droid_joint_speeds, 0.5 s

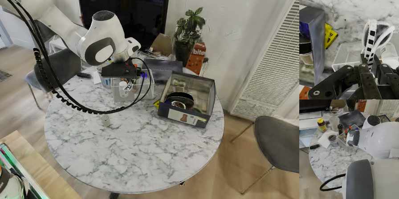R joints 3 11 -5 -132 7 163 -36, 607 -27 229, 31 0 -95, -43 89 -14, 14. Camera 131 -473 735, 59 41 -70, 59 -81 3

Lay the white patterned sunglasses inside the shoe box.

[-0.11, 0.13, -0.05, 0.17, 0.00, -0.01, -0.05, 1.00]
